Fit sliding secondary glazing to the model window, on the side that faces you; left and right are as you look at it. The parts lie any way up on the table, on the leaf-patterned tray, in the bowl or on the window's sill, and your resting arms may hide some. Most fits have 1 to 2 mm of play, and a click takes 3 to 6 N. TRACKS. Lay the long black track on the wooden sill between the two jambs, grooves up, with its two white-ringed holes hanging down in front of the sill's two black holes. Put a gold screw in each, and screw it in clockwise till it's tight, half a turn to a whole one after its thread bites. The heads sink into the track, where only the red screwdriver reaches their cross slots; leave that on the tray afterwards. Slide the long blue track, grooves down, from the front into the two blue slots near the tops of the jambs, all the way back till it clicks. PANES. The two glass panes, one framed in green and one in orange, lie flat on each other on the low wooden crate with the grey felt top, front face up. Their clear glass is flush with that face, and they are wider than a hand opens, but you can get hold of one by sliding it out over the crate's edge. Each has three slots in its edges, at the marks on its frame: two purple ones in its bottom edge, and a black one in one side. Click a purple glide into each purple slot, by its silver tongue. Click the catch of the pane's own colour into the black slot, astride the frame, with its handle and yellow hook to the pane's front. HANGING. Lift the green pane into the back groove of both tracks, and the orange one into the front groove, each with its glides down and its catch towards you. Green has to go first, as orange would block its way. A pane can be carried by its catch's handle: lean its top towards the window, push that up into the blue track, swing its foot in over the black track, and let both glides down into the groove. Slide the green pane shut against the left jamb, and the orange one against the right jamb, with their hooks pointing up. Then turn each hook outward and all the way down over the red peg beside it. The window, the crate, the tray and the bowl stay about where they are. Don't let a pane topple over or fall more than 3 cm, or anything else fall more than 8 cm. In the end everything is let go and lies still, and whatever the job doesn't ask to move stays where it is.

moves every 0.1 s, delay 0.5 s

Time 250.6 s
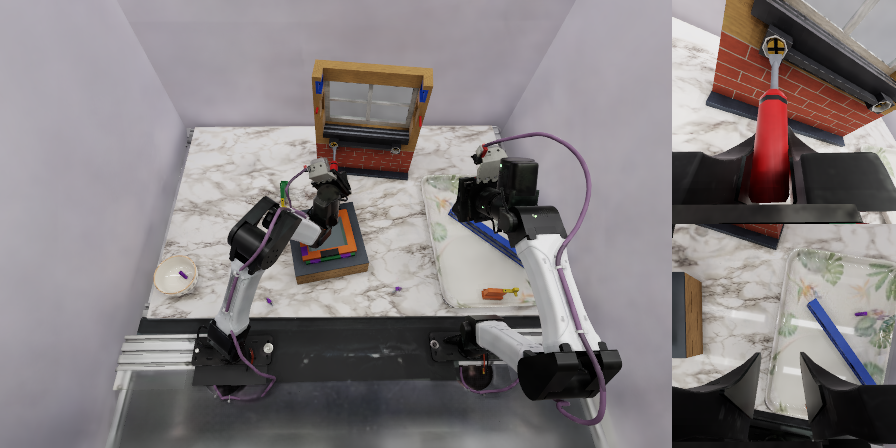C560 R580682368484566573598501521043 L505715420510503599586449493019

L492498507504501524490
L491499508504501526490
L490499508504501527490
L490499510504501528490
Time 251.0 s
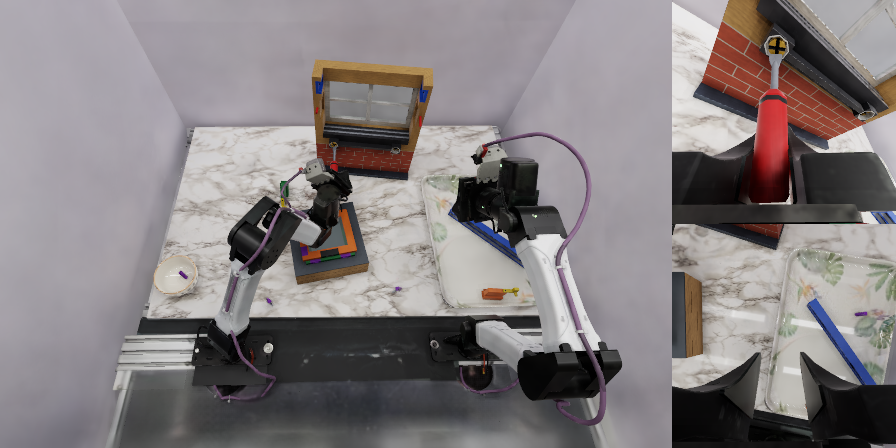C560 R580682368484566573598501521043 L506714420510503599580440494019

L489498510504501529490
L489498510504502529490
L489498509504502529490
L489497508504503529490
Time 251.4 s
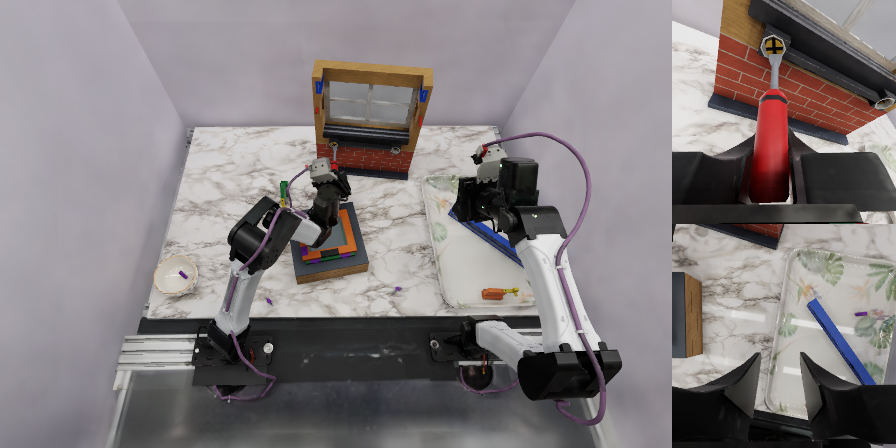C560 R580682368484566573598501521043 L505715420510503599590457493019

L489497507504503529490
L488497506504503529490
L491497506503503521490
L494497504502504514490
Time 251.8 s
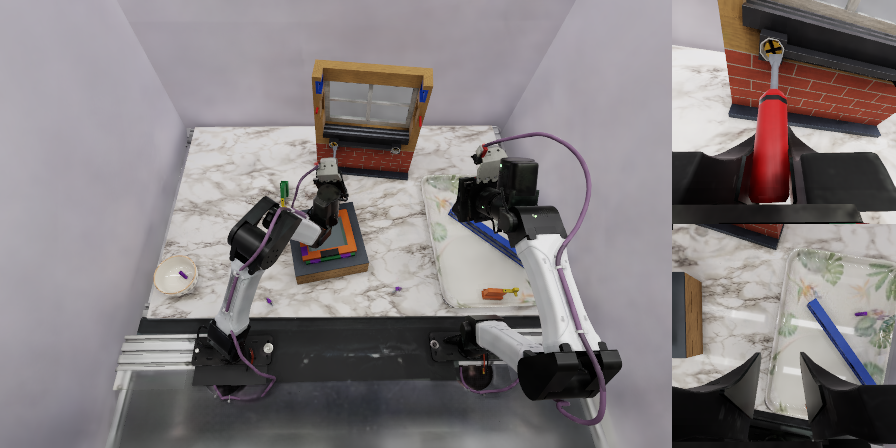C560 R580682368484566573598501521043 L502716420508503600598482492019

L497498503501504508490
L497498502501504505490
L500500500500500500490
L500500500500500500490
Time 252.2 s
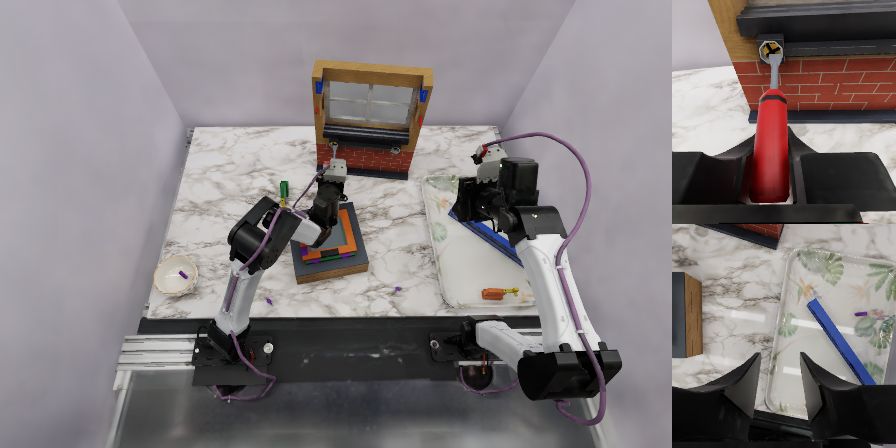C560 R580682368484566573598501521043 L499716420507503600599507493019

hold
hold
hold
hold
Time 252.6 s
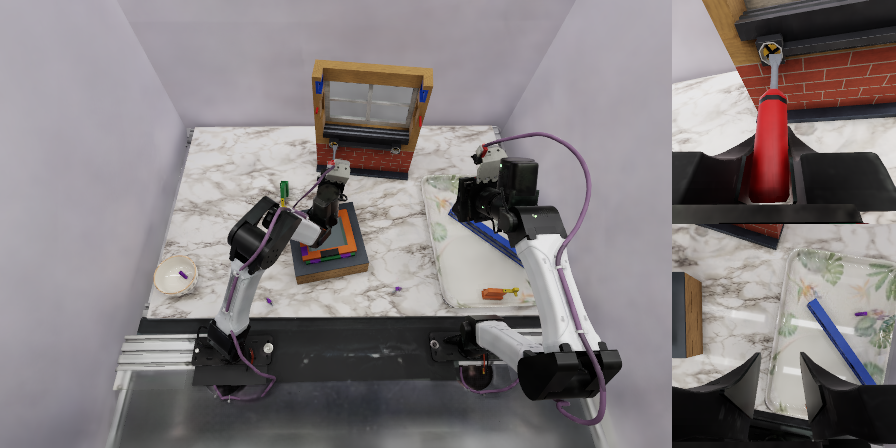C560 R580682368484566573598501521043 L498716421507502600599515493019

hold
hold
L500500498
L500500496
L500500496
L499500497
L498500497
L498500497
L499499497
L499499498
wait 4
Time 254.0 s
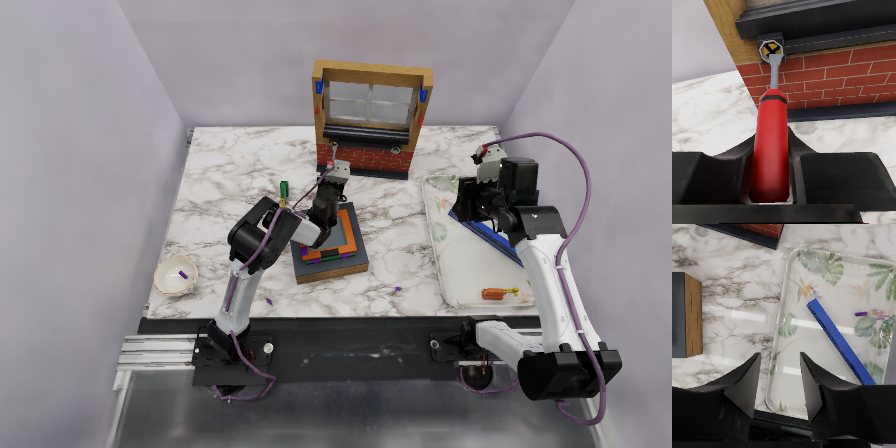C560 R580682368484566573598501521043 L498716420507502600599515493019

hold
hold
L503500500499500493490
L506500500498500486490
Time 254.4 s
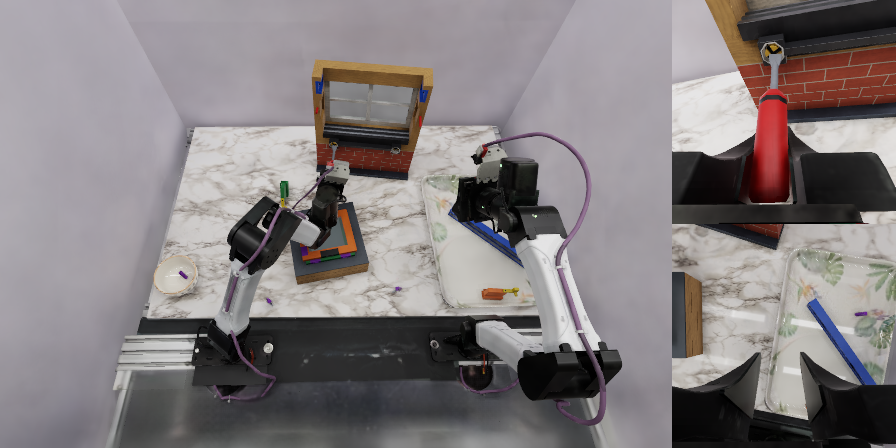C560 R580682368484566573598501521043 L498715420507501600599515493019

L508500500498500480490
L509499500498500476490
L510497501498500475490
L510497501498500474490
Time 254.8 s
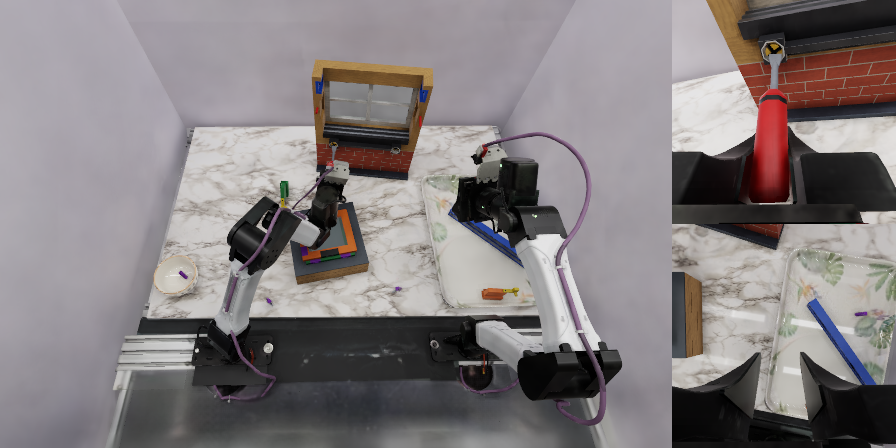C560 R580682368484566573598501521043 L498716420507502600599515493019

L511496501498500473490
L511494501498500473490
L511493501498500473490
L511492501498500473490
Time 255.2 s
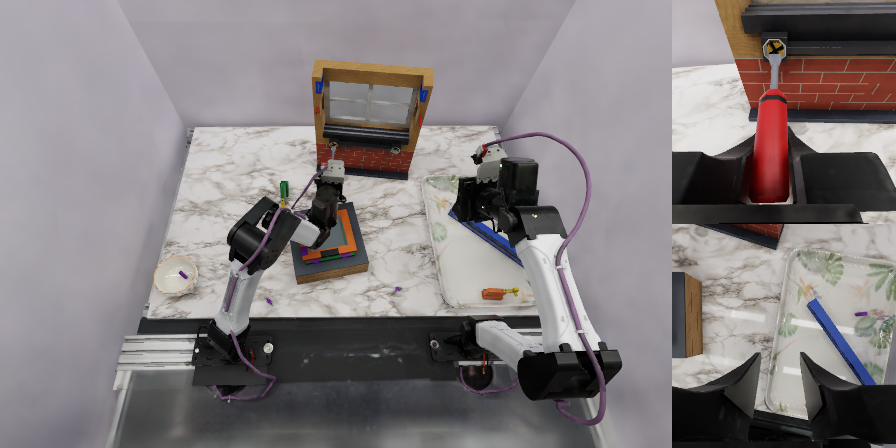C560 R580682368484566573598501521043 L499716420507502600600499493019

L511491501499500473490
L512489501499500473490
L512488502499499473490
L512487502499499472490
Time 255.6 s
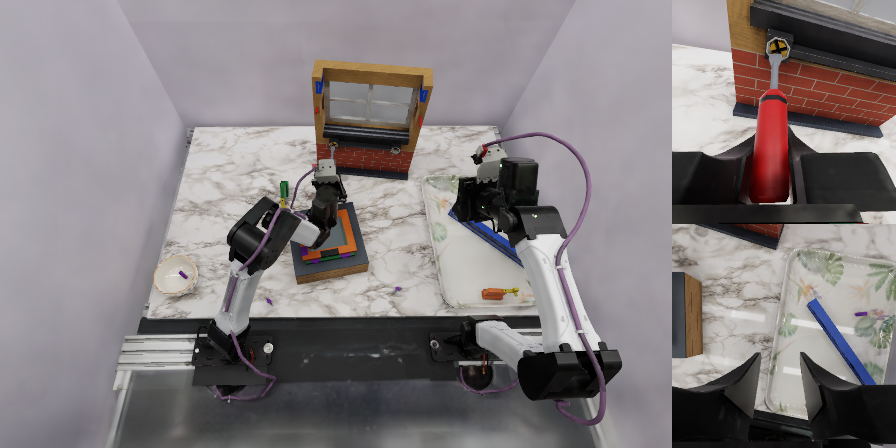C560 R580682368484566573598501521043 L501716419507503600597475494019

L511485502500499472490
L511484502500499472490
L509485502501500480490
L508486502501500486490
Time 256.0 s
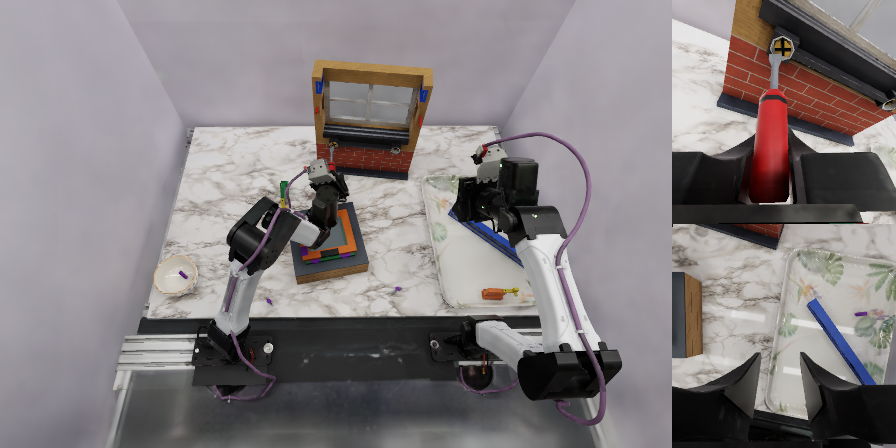C560 R580682368484566573598501521043 L503716419507504600588454496019

L506488502501500492490
L506488502502500495490
L505488503502500496490
L505488503502500497490
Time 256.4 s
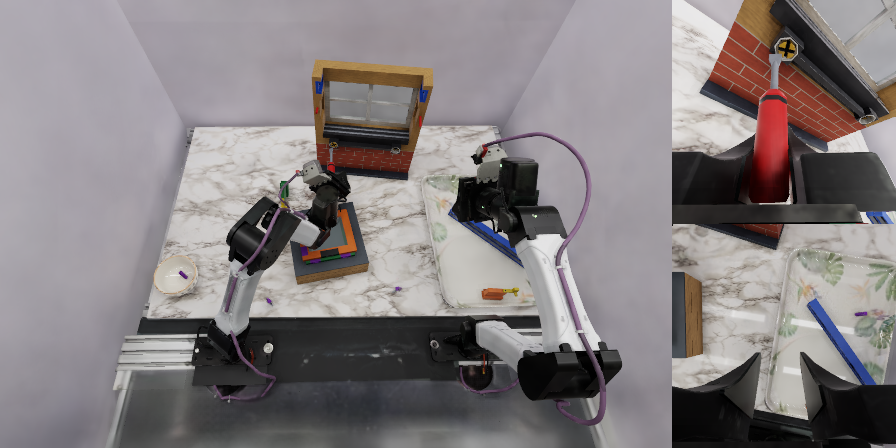C560 R580682368484566573598501521043 L505715419507504600575434498019

L505488503502500498490
L504488503503500498490
L502488503503499498490
L500490503503499498490
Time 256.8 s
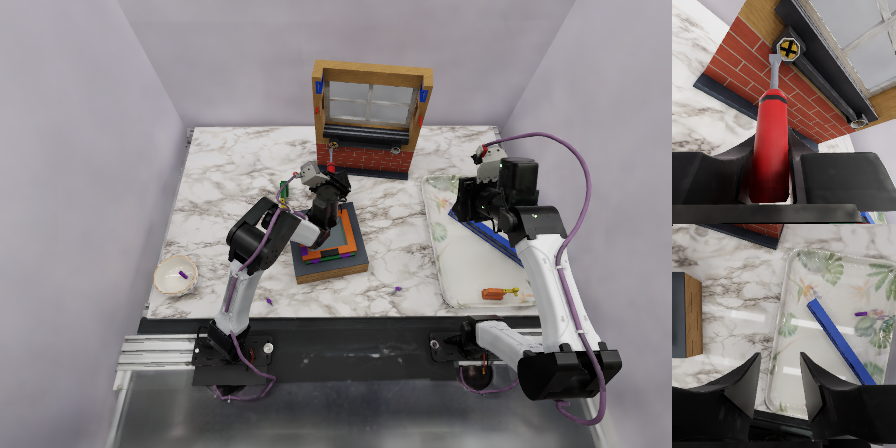C560 R580682368484566573598501521043 L505714419507505600570429498019

L499492503
L499494502
L499495501
L499496501
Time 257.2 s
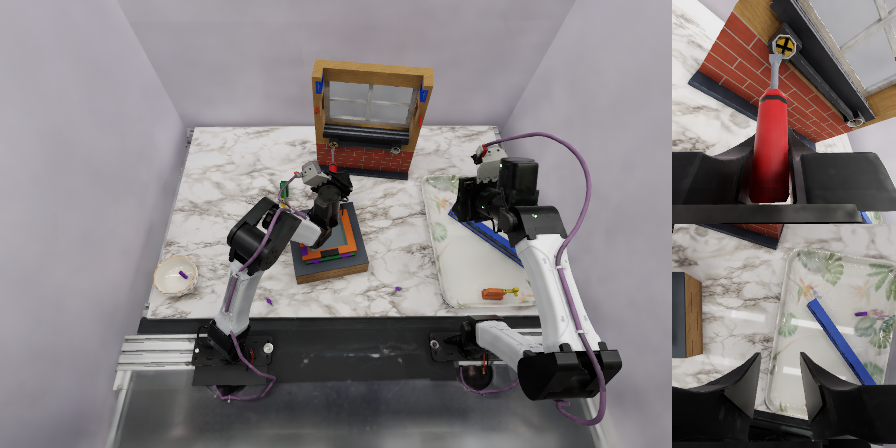C560 R580682368484566573598501521043 L507714419508505600570428498019

L499497500
L499498500
hold
hold
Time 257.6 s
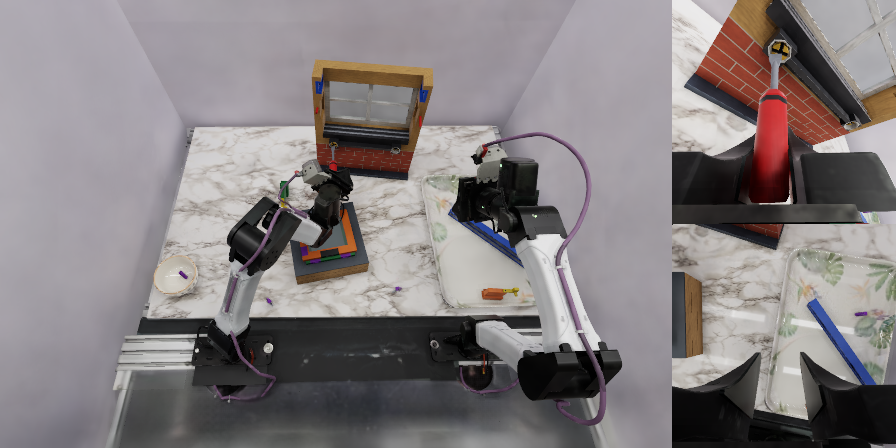C560 R580682368484566573598501521043 L507712419507504600569428498019

hold
L500502499
L500502499
L500502499
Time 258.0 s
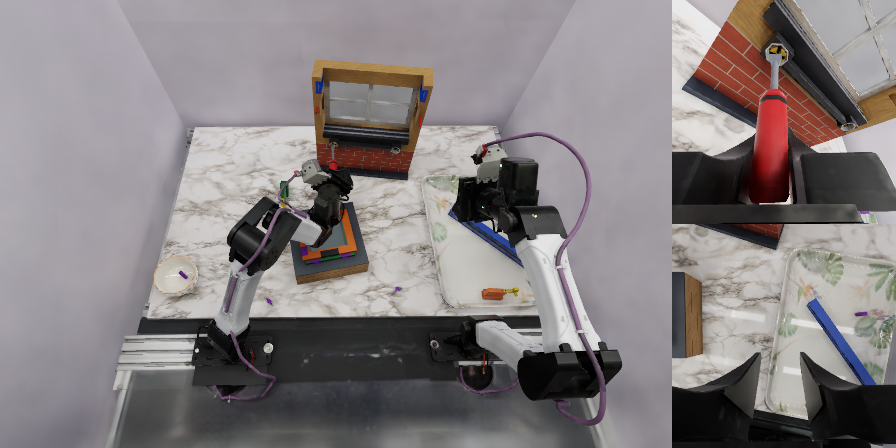C560 R580682368484566573598501521043 L507711420507502600568427497019

L500502500
L500502500
L499503500
L501502500
L501502500
L502502500
L502502501
L502502501
L502502501
L502502501
L502502501
L502502502
L502502501
L501504501
L501505500
L500505500
L500505500
L500505500
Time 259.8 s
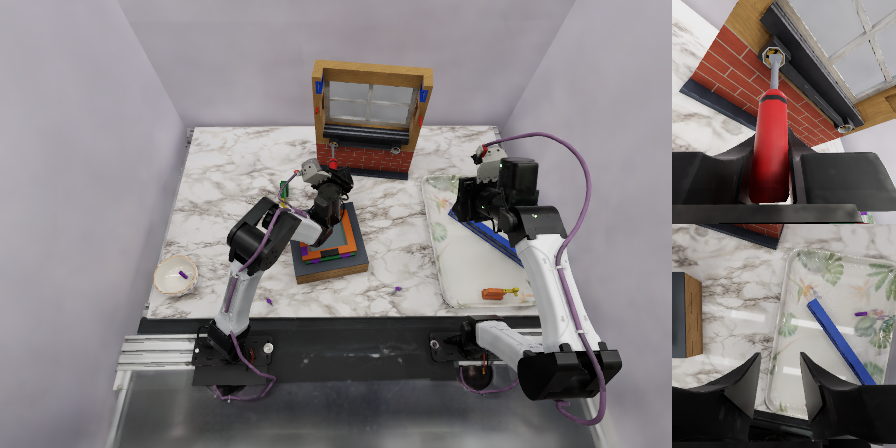C560 R580682368484566573598501521043 L507710420507501600568427496019

L500504500
L500504500
L500504500
L500504500
